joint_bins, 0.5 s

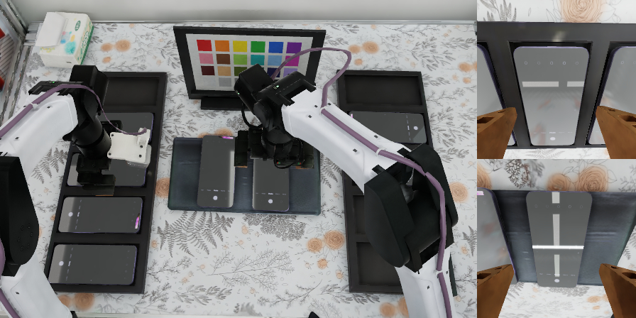R joints 35 128 107 -67 -1 35, 357 -46 63, 1 4 -100, -1 -100 -4, 96. L joints -3 112 79 -58 1 87, 354 284 48, -2 -3 -100, -100 -2 2, 88. Camera -6 -3 863, 42 3 -91, 2 -100 -2

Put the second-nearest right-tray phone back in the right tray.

127 129 117 140 128 128 253 127 132 119 140 128 128 230
